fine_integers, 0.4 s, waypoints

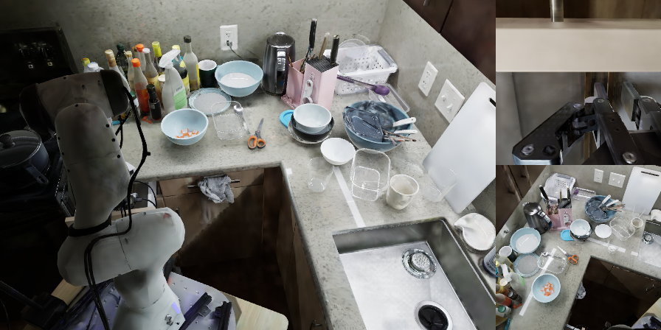R 311 334 -110, -1 -1 -100, -50 87 0, 23. Camera -285 -382 1015, 64 24 -73, 35 -94 0
31147,33385,-11039,8096,-30193,78,2270

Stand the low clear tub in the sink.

32511,31939,4681,8090,-30174,48,2207
